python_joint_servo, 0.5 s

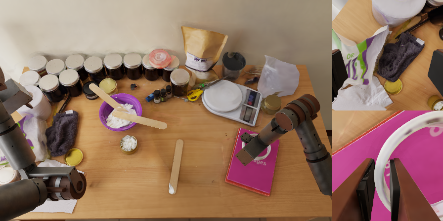R joints -74 72 80 -114 27 117 -7, 385 -276 74, 8 6 -99, 64 -77 0, 12. L joints -123 -106 74 -120 30 127 -21, 469 460 211, 29 4 -96, 62 -77 16, 72. Camera 36 5 989, 49 0 -87, -1 -100 0
right.servo_j([-1.297, 1.257, 1.393, -1.981, 0.469, 2.045, -0.121])
right.gripper.move(0.012)
left.servo_j([-2.151, -1.848, 1.285, -2.089, 0.527, 2.223, -0.362])
left.gripper.move(0.072)

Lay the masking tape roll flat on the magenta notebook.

right.servo_j([-1.367, 1.229, 1.358, -1.973, 0.470, 1.950, -0.099])
right.gripper.move(0.011)
